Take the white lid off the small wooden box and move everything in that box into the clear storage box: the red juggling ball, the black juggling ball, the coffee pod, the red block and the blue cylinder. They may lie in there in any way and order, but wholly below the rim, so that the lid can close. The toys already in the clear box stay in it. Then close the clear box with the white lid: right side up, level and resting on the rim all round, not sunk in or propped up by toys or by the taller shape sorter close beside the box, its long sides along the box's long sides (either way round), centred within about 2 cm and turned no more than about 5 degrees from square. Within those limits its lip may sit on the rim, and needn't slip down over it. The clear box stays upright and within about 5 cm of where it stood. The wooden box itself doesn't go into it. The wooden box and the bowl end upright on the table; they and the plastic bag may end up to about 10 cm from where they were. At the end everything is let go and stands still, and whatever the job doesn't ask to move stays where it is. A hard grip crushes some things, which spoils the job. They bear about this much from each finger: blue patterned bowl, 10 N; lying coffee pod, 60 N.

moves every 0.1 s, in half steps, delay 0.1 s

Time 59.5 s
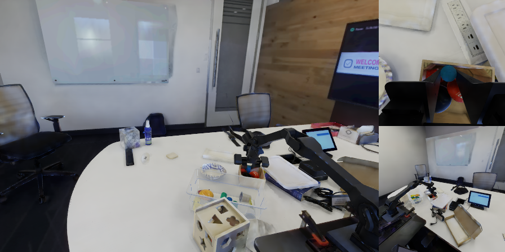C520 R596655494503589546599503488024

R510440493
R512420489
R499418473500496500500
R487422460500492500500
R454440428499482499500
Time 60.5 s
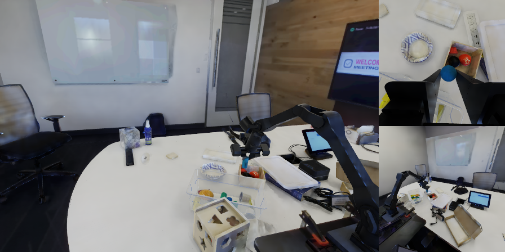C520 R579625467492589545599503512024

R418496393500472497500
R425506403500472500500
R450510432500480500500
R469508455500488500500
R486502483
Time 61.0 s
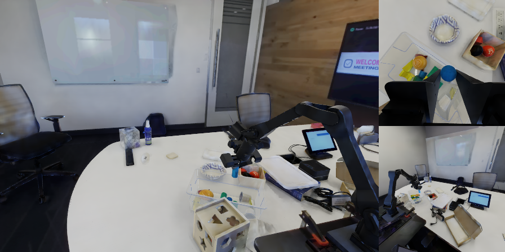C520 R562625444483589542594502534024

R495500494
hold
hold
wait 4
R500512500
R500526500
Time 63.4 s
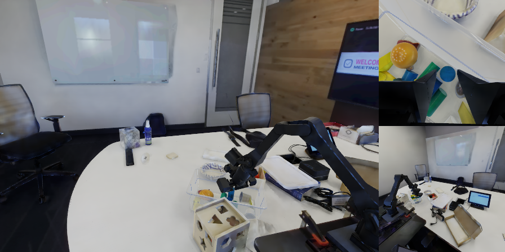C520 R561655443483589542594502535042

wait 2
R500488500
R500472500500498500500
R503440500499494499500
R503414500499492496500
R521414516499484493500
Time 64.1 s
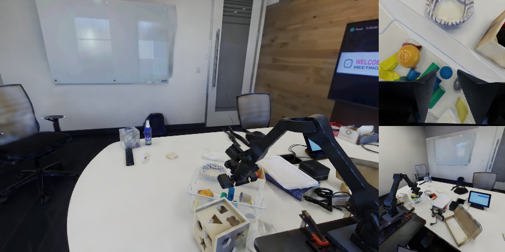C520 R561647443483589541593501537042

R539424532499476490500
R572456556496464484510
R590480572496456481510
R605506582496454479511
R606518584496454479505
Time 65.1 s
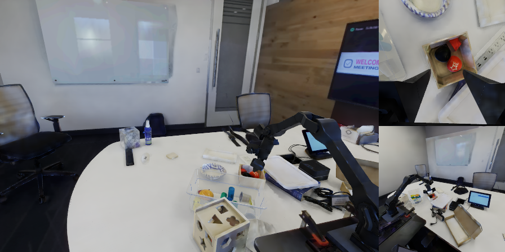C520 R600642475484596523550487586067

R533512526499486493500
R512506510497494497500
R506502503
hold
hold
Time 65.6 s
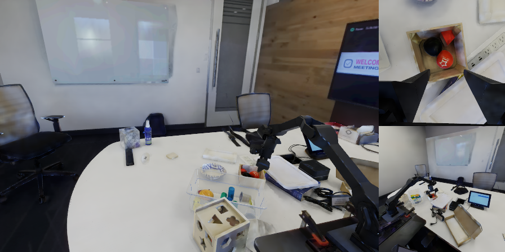C520 R606644480486597521542487590069

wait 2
R496516504500498500500
R491534505
R491550511
R493562513499498501500
R494556517
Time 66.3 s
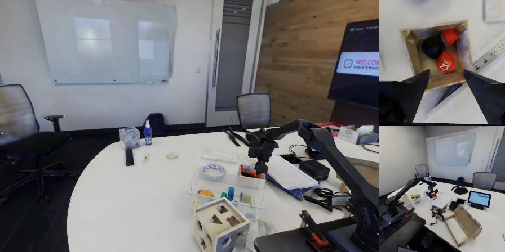C520 R605651481485597520541487590069

R494552514
R494538511
R497526508
R498514504
R499504501
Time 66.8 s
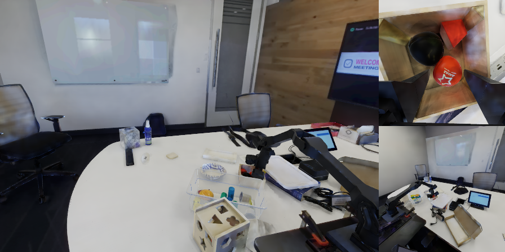C520 R603662483484597520541488591069

R499500501500500500494
R501500501500500500494
R501500501500500500488
R501500501500500500488
R499500501500500500488
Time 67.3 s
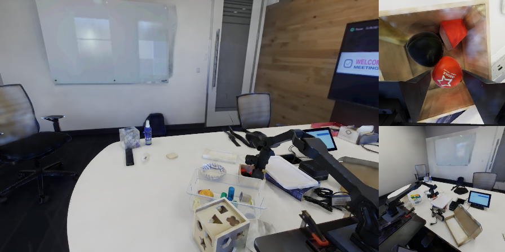C520 R603662484484597520541488591054

R500500500500500500488
R500500500500500500494
R501500499500500500488
R500500500501500499488
R501500501500500500494
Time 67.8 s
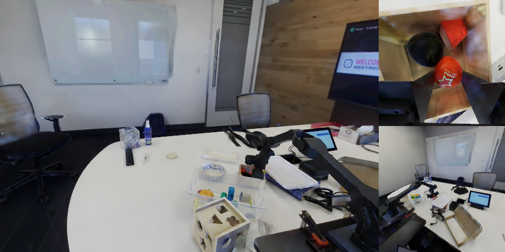C520 R603663483484597520541488591043

R499500499500500500488
R500498500501500501494
R499500499500500500494
R499500501500500500494
R500500500500500500504
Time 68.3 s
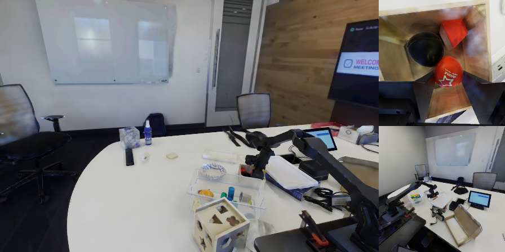C520 R603662484484597520541488591042

hold
R503486497
R509470497
R514440495
R520420492
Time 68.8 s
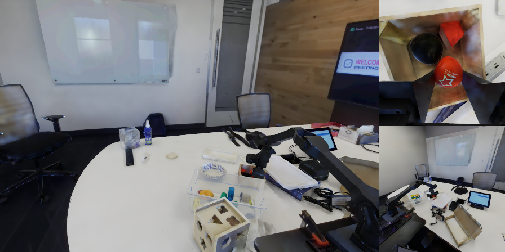C520 R604658483485597520541488590042

R506414483
R491418476500502500500
R445434456500508500500
R410446439501512499500
R388452430503512500500
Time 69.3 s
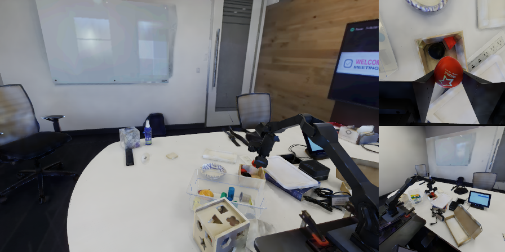C520 R600639477486597521543487589042

R386454426501512499500
R386460426503514500500
R381470423503514500500
R376486421501512499500
R378498423501514499500
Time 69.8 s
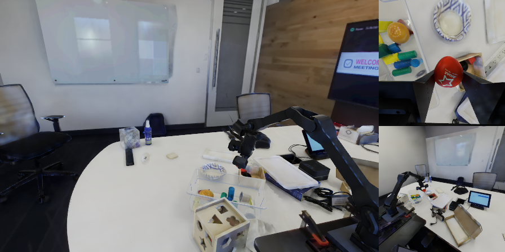C520 R570630458490596524552484584042

R388504427501514499500
R396506433501512501500
R429504454500508500500
R456504470500506500500
R480500491
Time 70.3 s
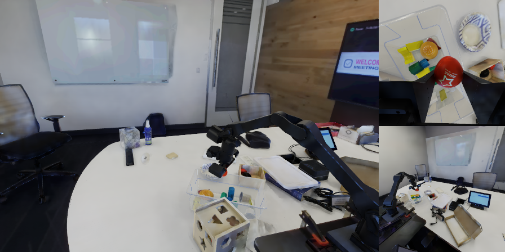C520 R546631443494596526559482578042

R493500498
R500500500
hold
hold
hold
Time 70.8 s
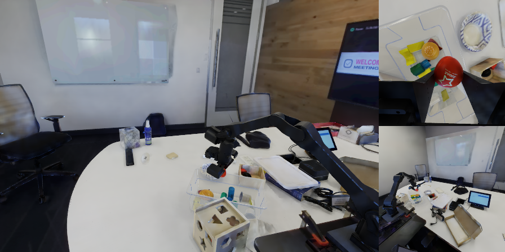C520 R545631442495596526561482577042

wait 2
R497516500
R500534500
R499574501
R501606501
R500600500
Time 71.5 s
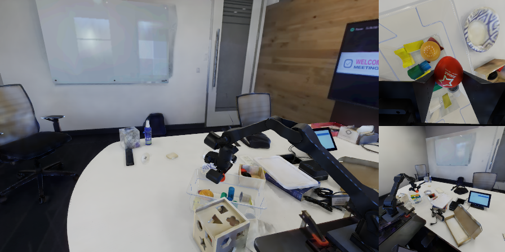C520 R545641442494596527561482577042

R500582500
R497552503
R501536501
R500518500500500500529
R500506500501500499529
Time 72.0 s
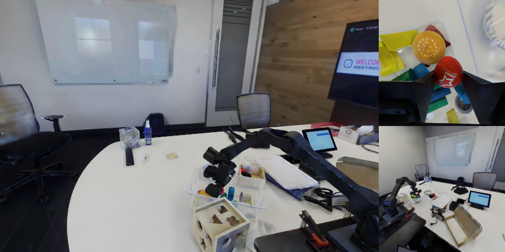C520 R545657442495596527561482577047

R500502500500500500518
hold
hold
hold
hold
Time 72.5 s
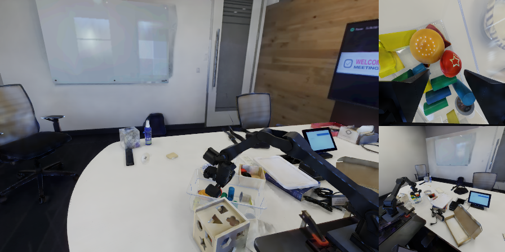C520 R545657442495596527561482577070

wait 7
R501484499
R501470499
R501430499499502501500
R501398499498504504500
R518394513497508508500
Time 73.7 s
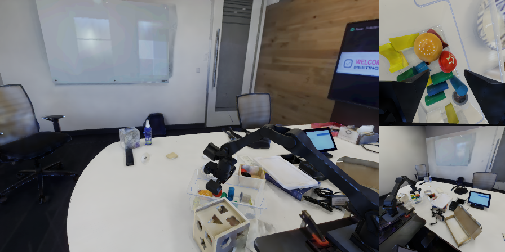C520 R545648442495596526561482577070

R536406527495510513500
R575442550491516517500
R601472567489520521500
R619502577487522524500
R621514579487520524500
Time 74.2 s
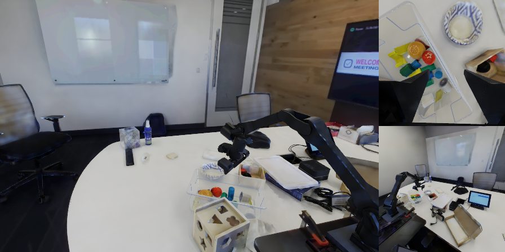C520 R561632453484596521573497568070

R616526580488520522495
R614538577488518519495
R604542570490516518500
R594538565491514517500
R564526544494510511500
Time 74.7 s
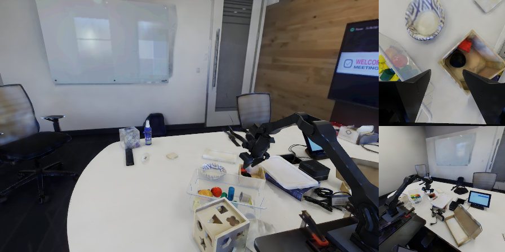C520 R589640472470594515582518554064

R539516527497506508500
R514506512
R505502506
hold
hold
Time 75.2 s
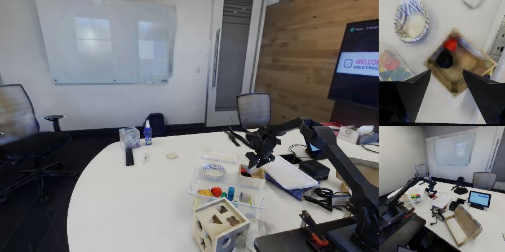C520 R596643477465593515583523550064

hold
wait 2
R494514503
R489528505
R483546508
R478556509
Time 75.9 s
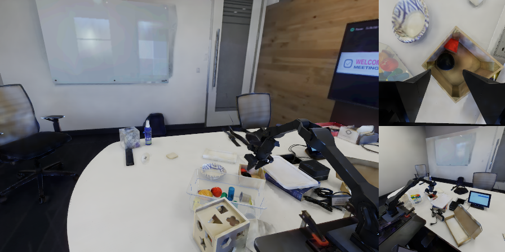C520 R595647477465593514583523551064

R481554509
R483546508
R488532508
R491526505
R494514503
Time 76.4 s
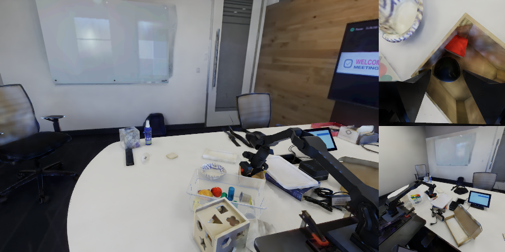C520 R591659479465593514583523551064

R499506501
R500500503501500499494
R497500500501498499494
R500502500501500499488
R500502500500500500488
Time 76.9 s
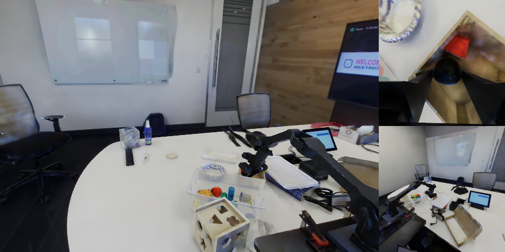C520 R590660479466593515583523551055

R500500500500500500488
R500500500500500500488
R500502500500500500488
R500498500500500500488
R500498500500500500488
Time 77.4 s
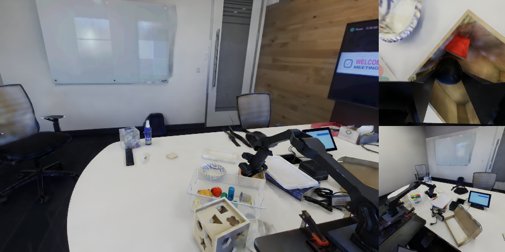C520 R590660479466593515583522551045

R500500500500500500494
R499500501500500500494
R499486496500500500494
R498472489500500500504
R498446480
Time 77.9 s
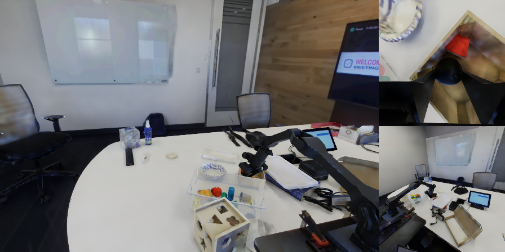C520 R590659478466593514583523551045

R495428474
R492422469
R490424466499504499500
R472420447492512497500
R454416431489520497500
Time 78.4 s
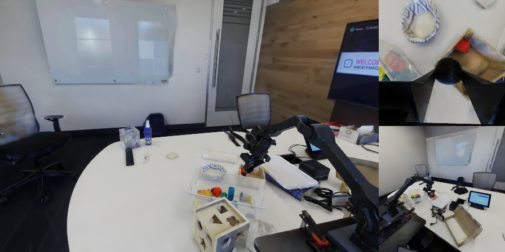C520 R588641472467593515584522549045

R435432410485528495500
R424450399483532494500
R418478390482534492500
R417498389482536492500
R417508389480536491500
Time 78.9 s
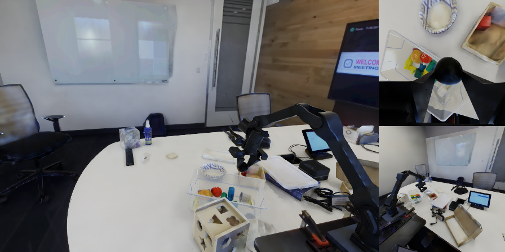C520 R570627449477597510595521523045

R416508387480536491500
R423508394482534492500
R429506404483532494500
R452504435490522495500
R470504459494514497500
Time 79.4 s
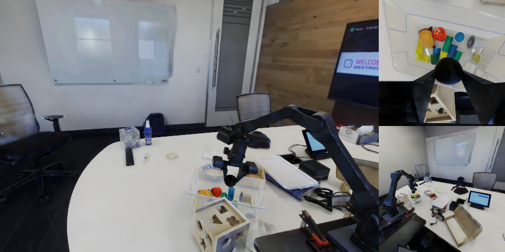C520 R551628423486599501599514493045

R489502486496506498500
R496500496
hold
hold
hold
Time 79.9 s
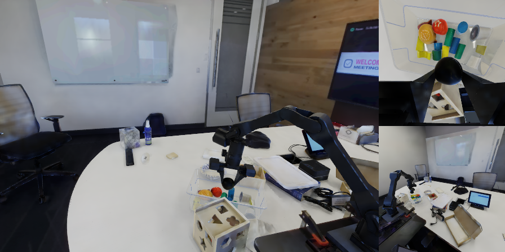C520 R549629420488599500599512488045

hold
R499518501
R500538500
R497576497
R494606497
R496602498
R499582499
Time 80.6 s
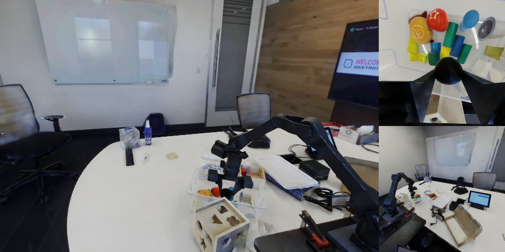C520 R548645419488599500599512489045

R499552501
R501536499
R501518501500500500524
R500506500500500500524
R501502499500500500514
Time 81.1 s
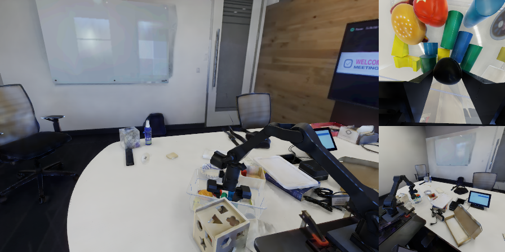C520 R548655419488599500599512489062

hold
hold
hold
hold
R500486500
R501470499501498499500
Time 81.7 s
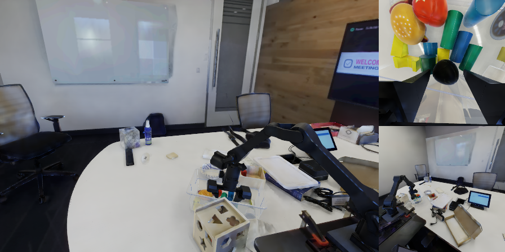C520 R548655419488599500599512489067

R500432503506496500500
R501404504508494500500
R518406525514486500495
R534420548517482501495
R558454582524476499488
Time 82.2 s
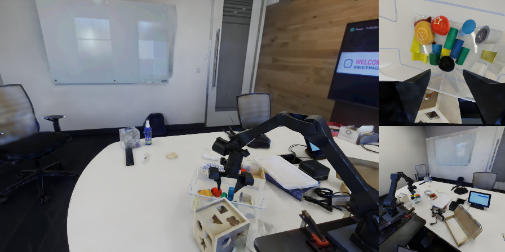C520 R550637422487599505599513497062

R575480606528472498490
R584496619531468498488
R584498619530466499492
R584504619530468499488
R581514619528470498489
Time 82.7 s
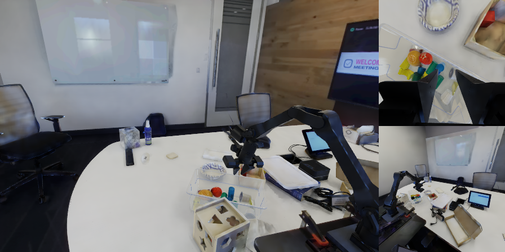C520 R569633449482595524596512526035

R579532616526472498494
R577542614526472498488
R570544601521476499488
R562544590518480499488
R540528564514486500496
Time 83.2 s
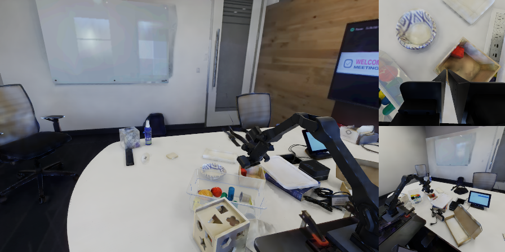C520 R588643476474589537587505549007

R523520539508490500494
R509508516
R503500506
hold
hold
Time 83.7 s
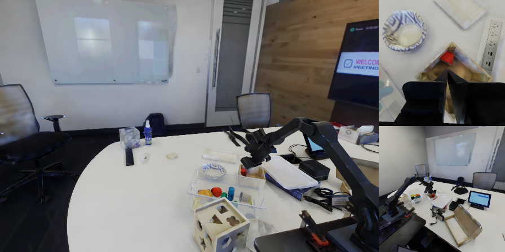C520 R592647482471587540584503554000

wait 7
R496516504
R495532510
R493554513
R491566517
R501550524
